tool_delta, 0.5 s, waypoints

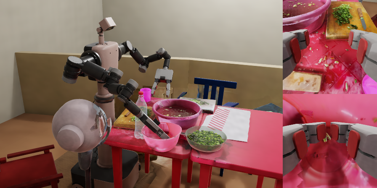R 162 805 1391, 64 74 23, 34 0 -94, 13. L 151 737 1998, -21 57 -79, -96 2 27, 105. Camera 844, 0 34 94, 100 0 0

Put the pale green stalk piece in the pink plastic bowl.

R494503498499495500499 L500500500500500500501
